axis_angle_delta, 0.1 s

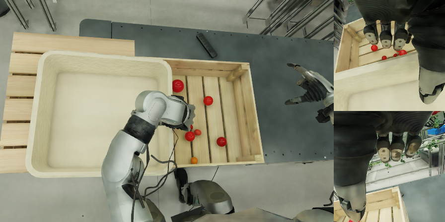R 318 -347 472, 19 32 -93, -97 19 -13, 93, tips -19 -53 135, -20 -170 126, 3 -89 86, 15 -87 85, 32 -94 83. L 287 6 376, 16 41 -90, -19 -88 -43, 89, tips -9 53 136, -12 163 128, 9 87 86, 22 90 85, 37 96 78. Camera 176 181 1019, 21 -26 -94, -20 -96 22

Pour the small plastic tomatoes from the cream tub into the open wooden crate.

right position: 0.0 0.0 0.0
left position: -0.9 -0.4 5.7; rotation: -0.87 0.36 -0.35 2.9; gripper: 9.3; thumb: 0.0 0.1 0.0; index: 0.0 -0.1 0.0
